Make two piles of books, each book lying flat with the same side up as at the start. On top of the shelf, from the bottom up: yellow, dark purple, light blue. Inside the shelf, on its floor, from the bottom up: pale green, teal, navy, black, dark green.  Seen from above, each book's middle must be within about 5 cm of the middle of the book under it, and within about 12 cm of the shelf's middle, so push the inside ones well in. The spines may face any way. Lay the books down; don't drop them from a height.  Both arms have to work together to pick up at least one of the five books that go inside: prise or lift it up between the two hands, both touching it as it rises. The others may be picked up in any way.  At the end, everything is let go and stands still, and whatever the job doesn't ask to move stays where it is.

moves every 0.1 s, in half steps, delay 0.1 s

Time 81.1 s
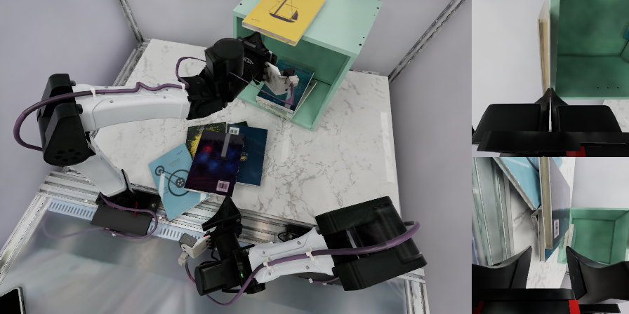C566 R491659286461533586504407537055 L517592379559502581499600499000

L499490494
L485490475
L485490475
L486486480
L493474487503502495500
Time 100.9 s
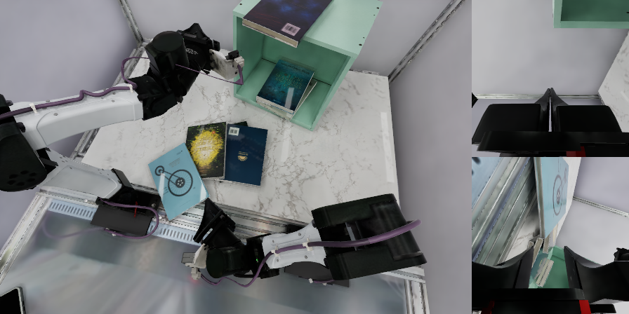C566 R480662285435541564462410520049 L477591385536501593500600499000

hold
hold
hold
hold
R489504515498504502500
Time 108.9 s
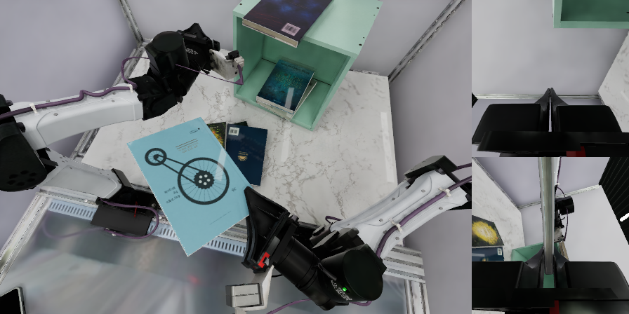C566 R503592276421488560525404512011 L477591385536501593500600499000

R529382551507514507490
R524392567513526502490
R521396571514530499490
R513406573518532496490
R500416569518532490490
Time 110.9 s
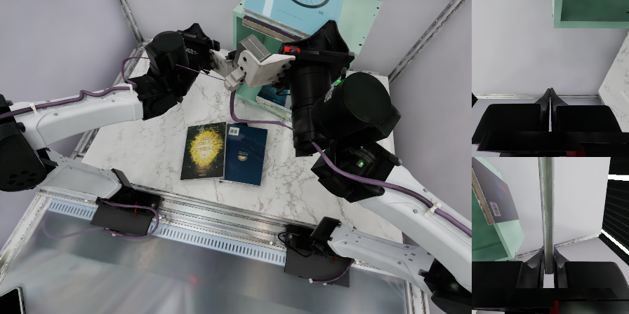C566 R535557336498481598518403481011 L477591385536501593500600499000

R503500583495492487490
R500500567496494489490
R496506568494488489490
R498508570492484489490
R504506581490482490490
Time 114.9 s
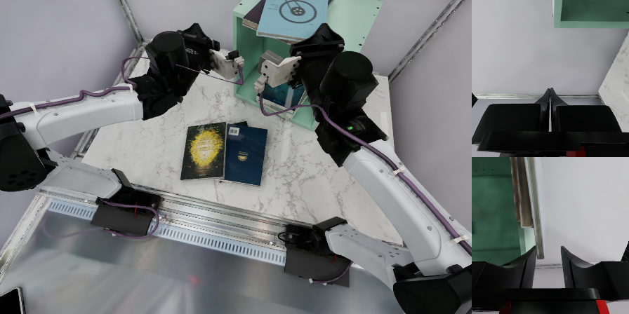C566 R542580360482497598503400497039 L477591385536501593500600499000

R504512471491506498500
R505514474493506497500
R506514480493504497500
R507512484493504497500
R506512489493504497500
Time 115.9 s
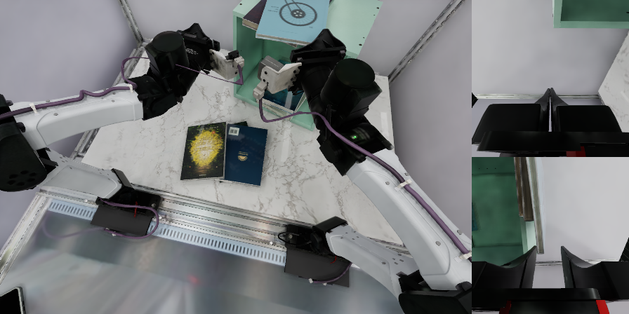C566 R543580356483498599503400499039 L477591385536501593500600499000

R500510502
R500506502
R498502502
hold
hold
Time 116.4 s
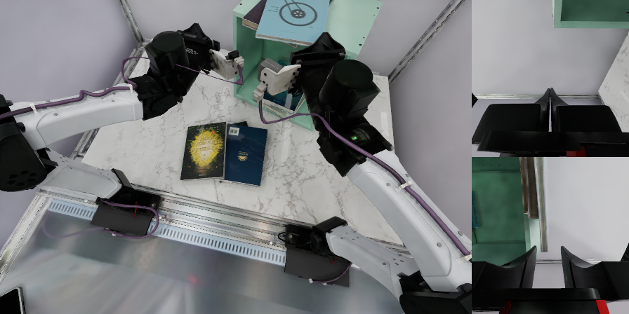C566 R543581356485501599502400501039 L477591385536501593500600499000

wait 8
R498496500
R500496500
R500496500
R500496500 L497508505491500498500
R500496500 L494518509483500495500
R500496500 L487538517465500491500
R500496500 L482550524451500488500
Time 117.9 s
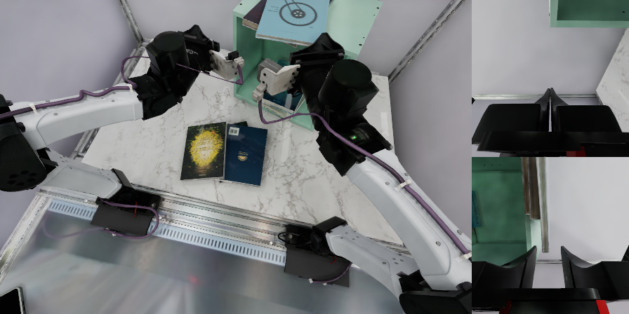C566 R543582356485501599501400502039 L477593386536504593500600495000

R480498492502504502493 L481562526437500482500
R458500486502508502493 L482578524427500482500
R432502489500514502484 L484600520415500483500
R430504498500524502488 L484616513409498482500
R436500507501532504481 L481624506402496479500
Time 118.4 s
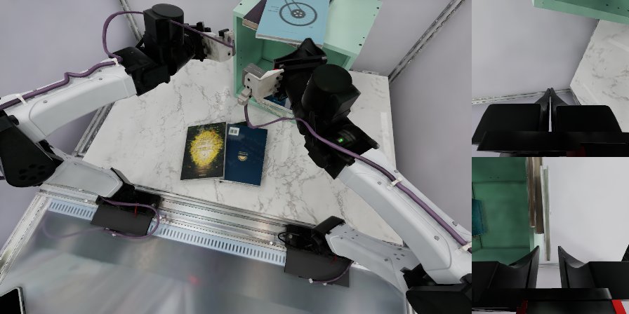C566 R533583355483502598501400502025 L472600393534530589512593464000

R444490507505538505489 L479626498397494476500
R452482506507538507488 L478622490395492475500
R458480505508538509495 L478618482392488473500
R486478513506530507492 L478614474392486471500
R512478520506524507500 L479612466392486471500
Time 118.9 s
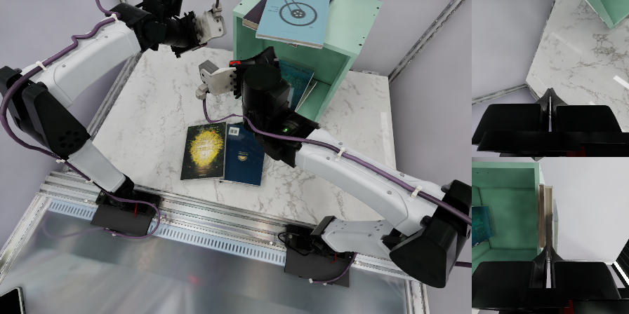C566 R515586357496503600500400503001 L466617399535567565528559424000

R536480525505516505500 L477606460394484469500
R539480529505512505500 L479600455394484469500
R540484535503510504500 L482586453402484469500
R530486537503506504500 L488572449410484469500
R524488538 L493552444425488474500
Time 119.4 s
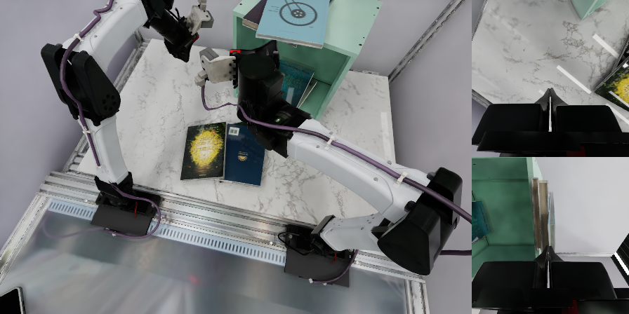C566 R519584362505501600502400501000 L460635402541586528545508411000

R522490538 L501530445440492478500
R523490540 L506510450460496484500
R523490540 L509498455473500487500
R523490540 L508494462480500492500
R523490540 L508494470484500493500
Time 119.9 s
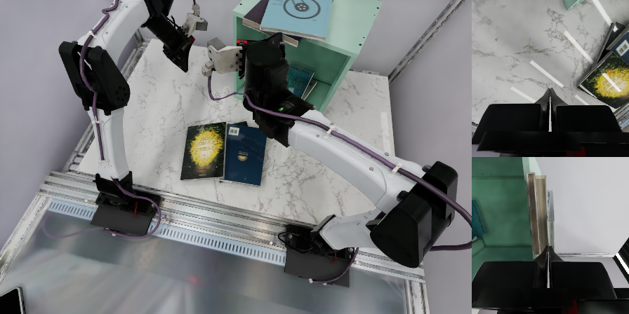C566 R522584368506501600502400501000 L459641398547588510550483415000

R519490531 L507494474486500493500
R515492522 L507494476488500492500
R496494491 L506496480489500494500
R485494464 L501496485493500495500
R485494466 L500498492
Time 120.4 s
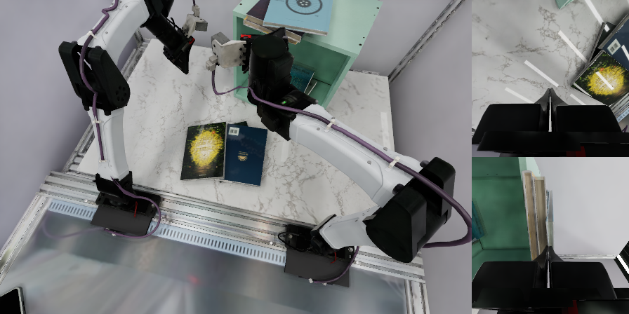C566 R524584371505501600502400501000 L460640396550587506549477416000

R492494471 L497502496
R510494482 L498504500
R522494487 L498504500
R520494488 L498504500
R518496488 L498504500
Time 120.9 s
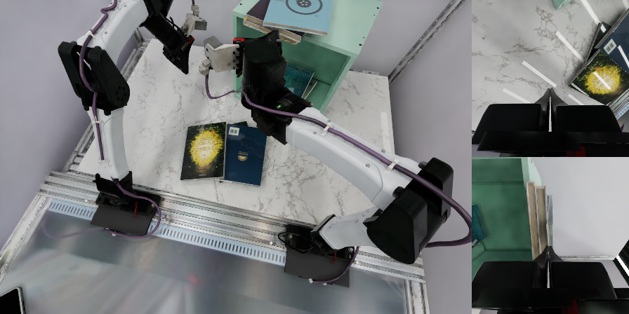C566 R520583368503501600502400501000 L460640395551586505549476416000

R513500493 L498504500
R506506499 L498504500
R501508504
R499508504
R498506502
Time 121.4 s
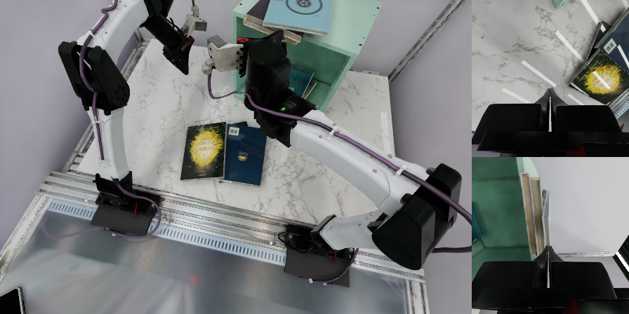C566 R522582367505500600503400500000 L460640395551586504549475416000

R496506503
R496506503
R496506503
R496506503
R496506503
R496506503
R509492484498506498500 L505502476500500512500
R521480465496512499500 L513506452501500524500
R571452447494526499500 L525510401505496546514
R612420428496538501500 L538494366517496562507
R653390418501546504500 L544484344530494567511
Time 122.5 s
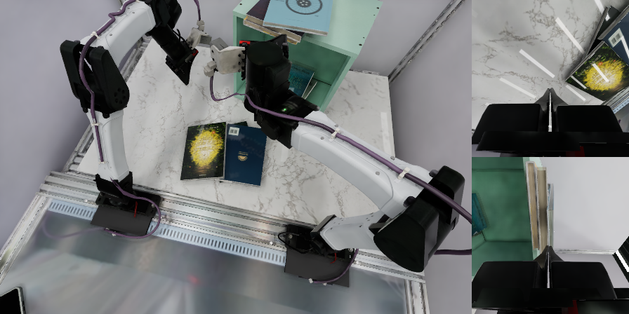C566 R526583364511504599501400504000 L460647385538592499552477418005

R673372418505550505500 L538480349543492569500
R684382419505554503500 L522496357550486563513
R678398423500554500500 L513508363555484560509
R668412423495552497500 L504516362561484551514
R666416423495550497500 L507514364568488543509
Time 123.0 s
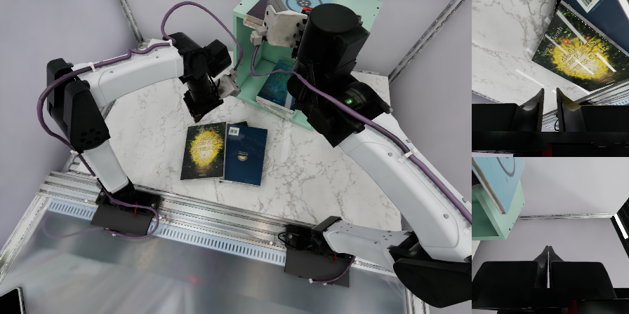C566 R556563351540501591505400499000 L470648349500599515547513412020

R665414417495550497500 L505516364576494531514
R661412410497550496500 L503518367582500522509
R644416413498546498500 L498530370588508513514
R628426419497542496500 L499536376595514503509
R593446438495530497500 L502548402601520494506
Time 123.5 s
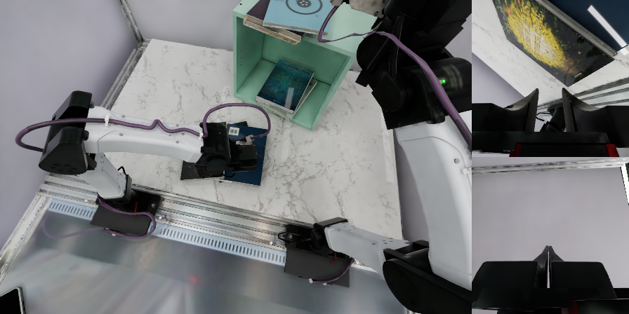C566 R588547338569501573504400497000 L472656316485585551529553420040

R563466460493520495500 L501558424603524487500
R530484486491508496500 L500542469596524480500
R510492498491502496500 L506518501585526474500
R502490502493498497500 L513488524564520475500
R500486498 L516472527549520480500
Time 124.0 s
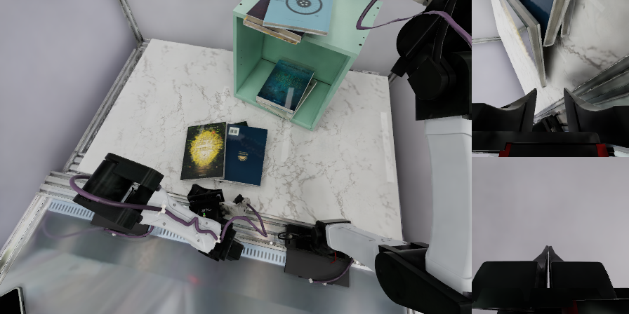C566 R599543331578501562504400497000 L471671300498551586520585451043

R501484496 L515466522534516487500
R501484496 L512468518527514494500
R501486496 L509472513522512499500
R500492500 L504474511519512504500
L504474509517512505500
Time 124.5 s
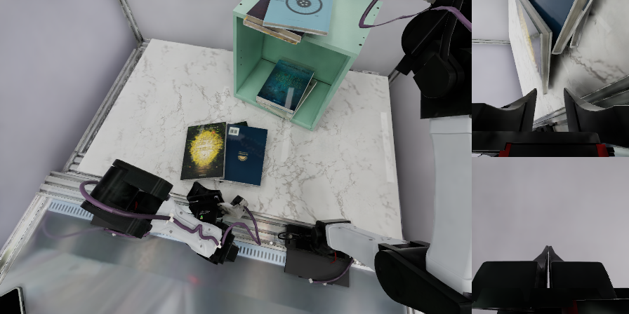C566 R599541330578501563503400498000 L473670302504541591527587460043

R499502504 L504474509518512507500
L504476507516510507500
L502482508511508506500
L503488505507504503500
L504492501
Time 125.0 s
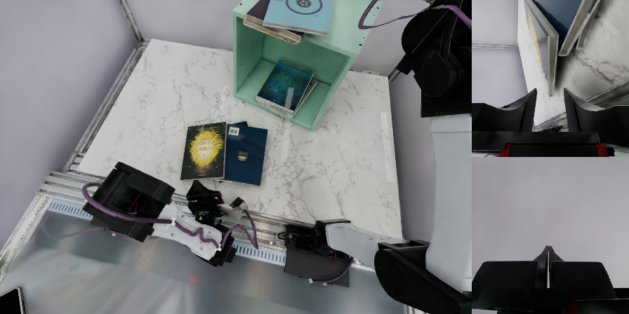C566 R599541331577501563502400499000 L473667304507535594523591465043

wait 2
L502502498
L502504498
L502504498
L502504498
L502504498
L502502498
L502502498
L502502498
L504514509
L505524524
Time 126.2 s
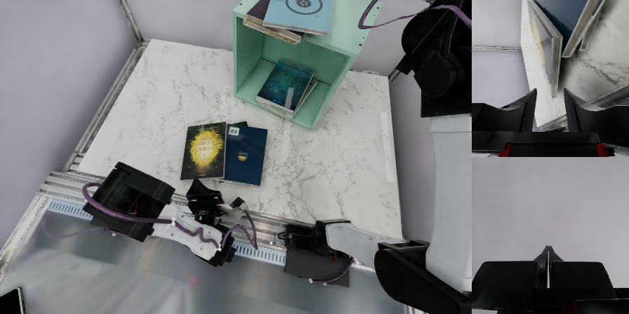C566 R599541331577501563502400499000 L473667304508533594522591466043

L503526534
L497524547
L498514551
L504504550
L508496547504506497500
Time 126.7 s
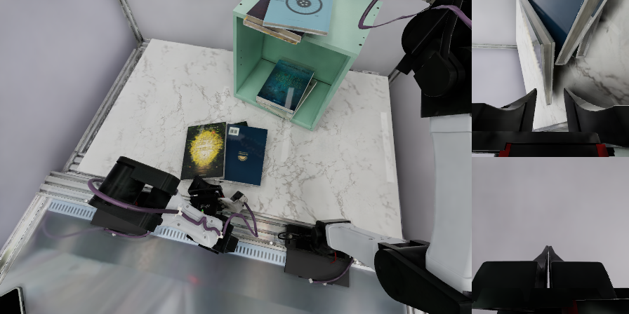C566 R599541331577501563502400499000 L472672309505535593523591465043

L510490549503506495500
L508490549504506497500
L508492549504506499500
L508492541506506499500
L509492533506506499500
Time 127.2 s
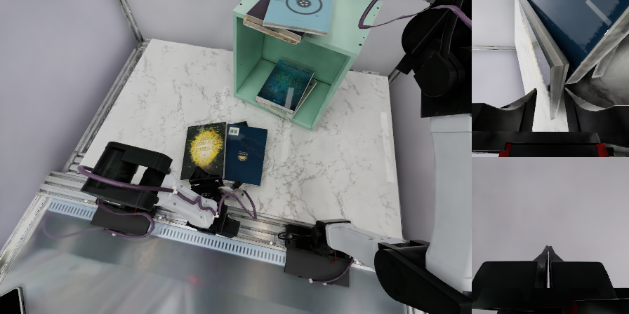C566 R599541331577501563502400499000 L472672317505537593524590463043

L509490523506506499500
L505490515506504499500
L502488512506504499460
L500488512506502499460
L500488512506502499469
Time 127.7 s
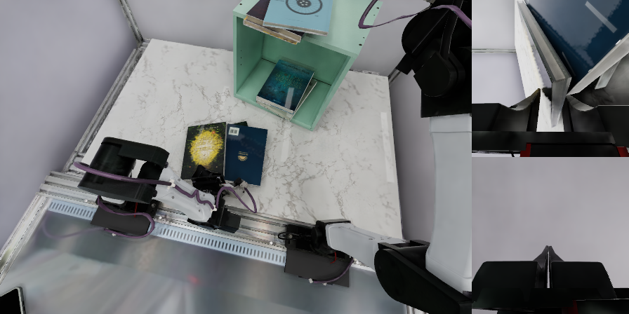C566 R599541331577501563502400499000 L473672320507535594522591465028

L501502504497500496476
L498506500495498497477
L498508498493498497477
L495492497500496498490
L491476496504496499490
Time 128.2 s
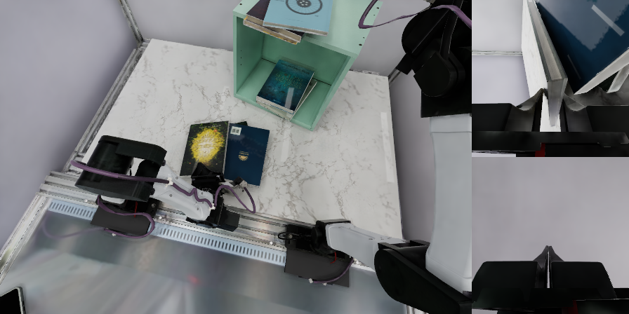C566 R599541331577501563502400499000 L473670321508532594521592467023

L485458499512494498490
L484446501516492497490
L486432501514494497480
L491426498509496496483
L495420497504498497485
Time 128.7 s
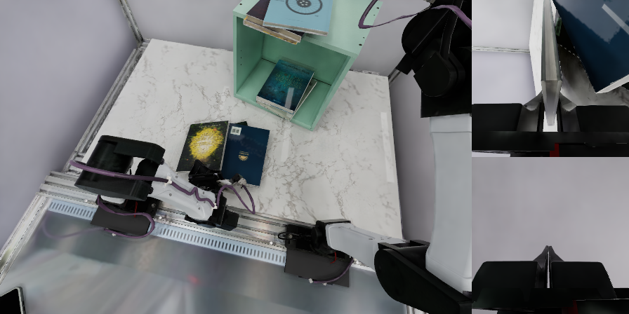C566 R599541331577501563502400499000 L471664322505526596523594473015

L498404498506500499486
L500418500509502502486
L501434504514506507490
L497450507517508513490
L497458507517508513490
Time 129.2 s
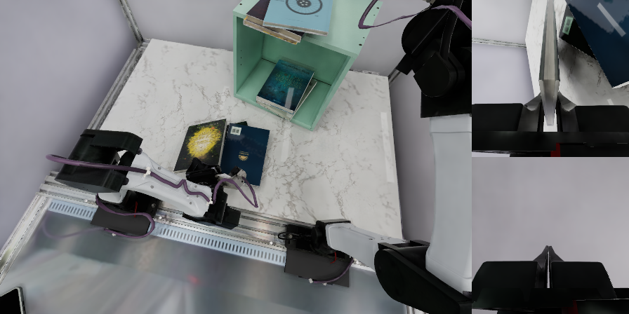C566 R599541331577501563502400499000 L471657321502531595530590469014

L502458508518510510490
L502458508518510510490
L504458507518510510490
L506460507518510509490
L508464509516510507490
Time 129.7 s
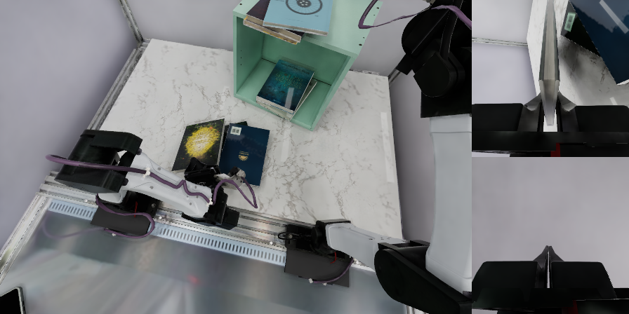C566 R599541331577501563503400499000 L470655320502531595528591470014

L506472509514508507490
L504482509511506506490
L503488505507504503490
L503496504
hold
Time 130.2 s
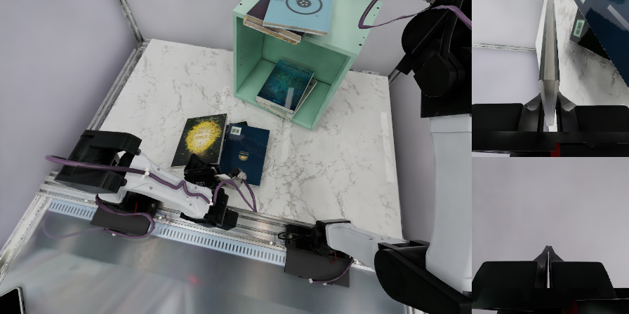C566 R599541331577501563503400499000 L471651321505524597524594475014

L500504500
L500504500
L500504498
L500504498
L500504498
L500504500
L500504500
L500504498
L498492498497502505490
L496478501494504509490
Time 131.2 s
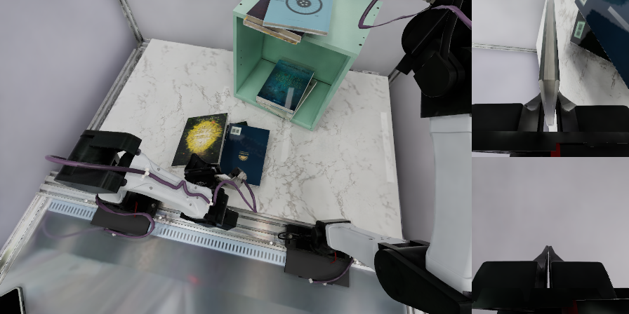C566 R599541331577501563503400499000 L471651322505524597524594476014

L491448508491506518490
L486424513489510525490
L476400523490510533490
L468390535494510538490
L463380546502506538490
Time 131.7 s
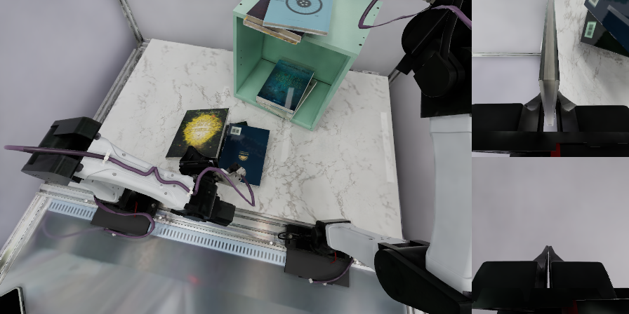C566 R599541331577501563503400499000 L470639323509527596516594471014

L456374554508504539490
L459366559514498530490
L466358564520494520490
L476348564528488507490
L487342564534484495490
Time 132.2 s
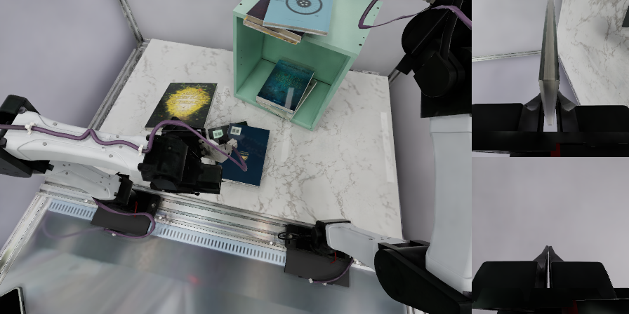C566 R599541331577501563503400499000 L462616333504528596504596472014

L500348557531482483490
L508358551530482476490
L517370545525484470490
L525382540520486467490
L532392538516490466490
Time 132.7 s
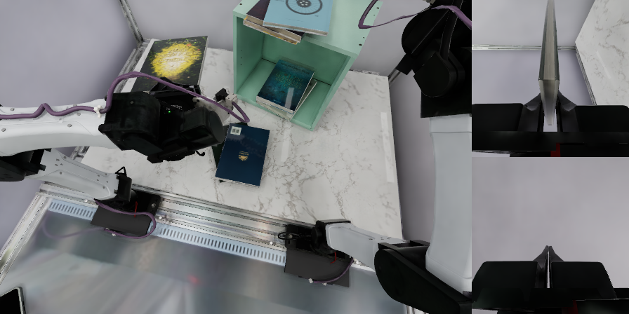C566 R599541331577501563503400499000 L462593343498516599512598484014

L538396537513494465490
L548408537512500467490
L559414537508504468490
L574418540506512470490
L588422543506520470490
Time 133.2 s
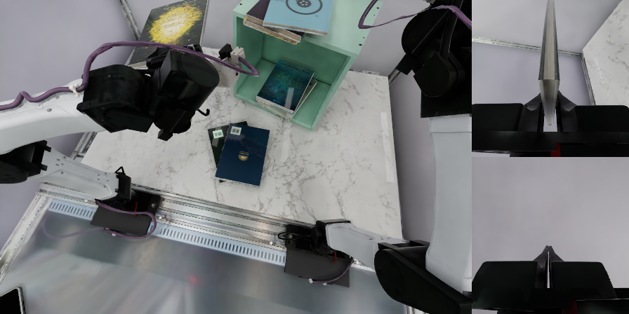C566 R599541331577501563503400499000 L466576349496510599524597491014

L603430546507532476490
L616430548508542478490
L626430546511548483490
L630430545515552485490
L618438537516550487490
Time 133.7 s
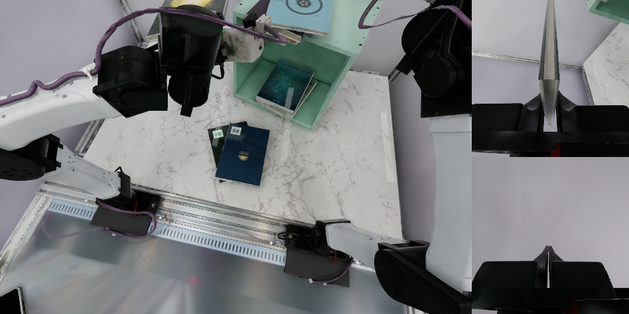C566 R599541331577501563503400499000 L479567356507509599523597490014

L622442536518554490490
L626442535521556492490
L610442528520550486490
L613448526522554489490
L619450525525556491490
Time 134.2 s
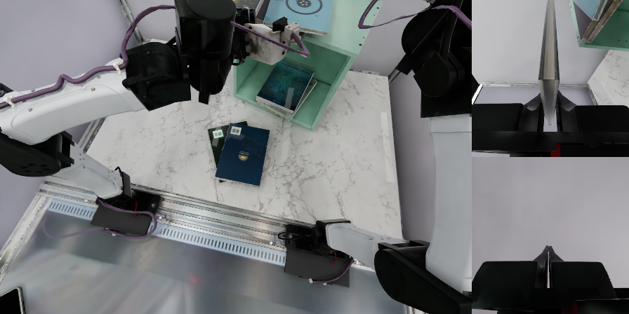C566 R599541331577501563503400499000 L494566362526509596510599488014

L598446519522548485490
L602456518522550489490
L605462515523552491490
L597456513522550487490
L586454511519546484490
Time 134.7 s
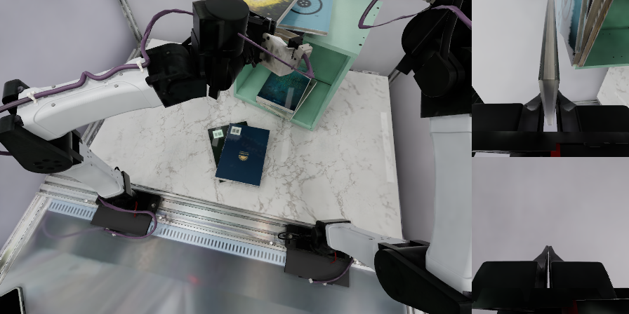C566 R599541331577501563503400499000 L507570366543511590494599491014

L570454504516540480490
L559450500516534476490
L549462500515528472490
L546480503514524471490
L546496507514522469490
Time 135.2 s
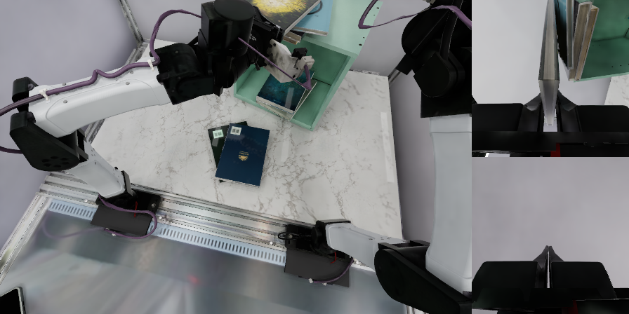C566 R599541331577501563503400499000 L513573368552512585487599493014

L544504507512522471490
L542508506511522475490
L542510504508522480490
L539510502507520484490
L539510500505520487490
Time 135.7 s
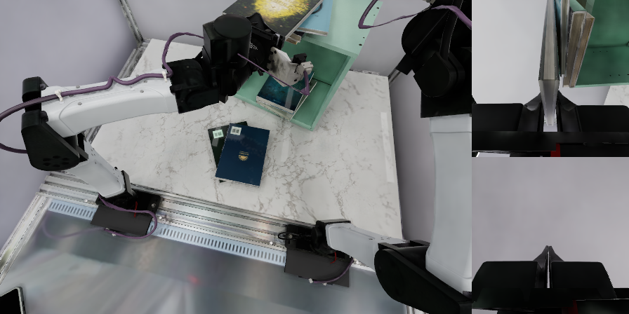C566 R599541331577501563503400499000 L514577370553506585495600496014

L537510501506520489490
L539510500506520491490
L537508501504520491527
L537506501505520493527
L537504501505520493525
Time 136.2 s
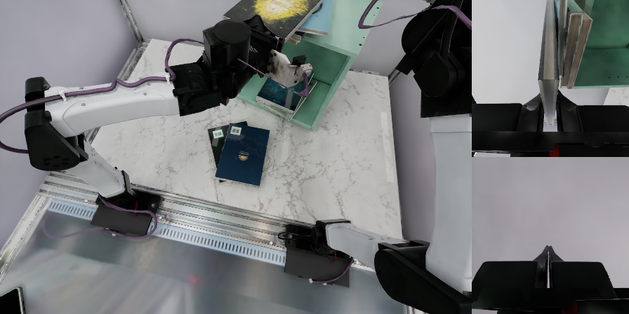C566 R599541331577501563503400499000 L514578370553504585496600497026

L536502499504520491500
L538502498504520489500
L536502499504520489500
L532496496504518489500
L514492481502514491500
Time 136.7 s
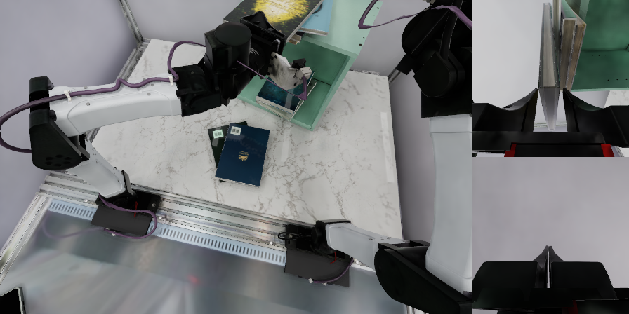C566 R599541331577501563503400499000 L516580371556504583496600498040

L495484466502510491500
L476484454503506493500
L462476444502506491500
L457470441502504491500
L466470452500502492500
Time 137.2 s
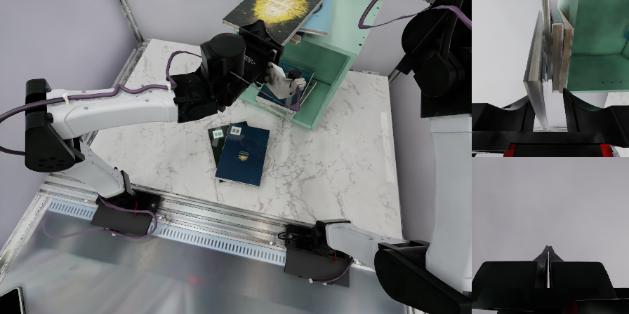C566 R599541331577501563503400499000 L516583367560503580496600499040

L470472463500500492500
L473478469501498494500
L474484471
L473480469501498494500
L472474471501498494500
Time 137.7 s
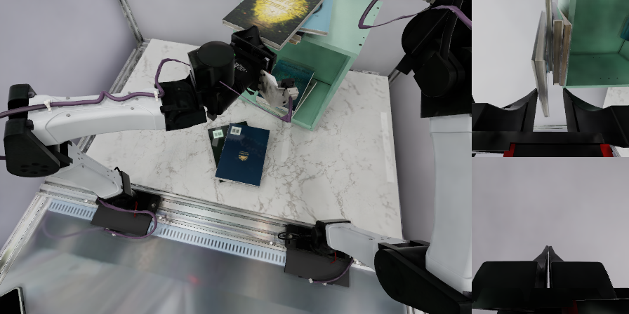C566 R599541331577501563503400499000 L513583362561503579497600499040

L472474471501498494500
L472474473501498494500
L475478477
L480482482
L485484487
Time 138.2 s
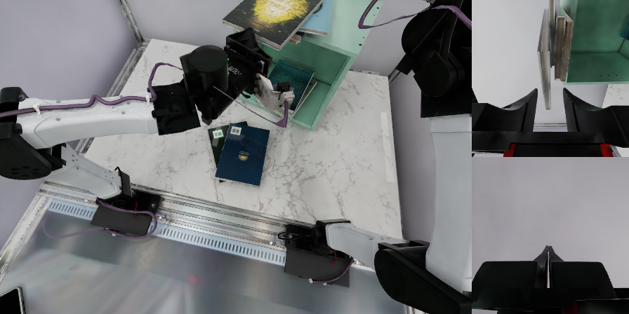C566 R599541331577501563503400499000 L510581359561502580498600499040

L487484486
L487484486
L487484486
L487486488
L491492494
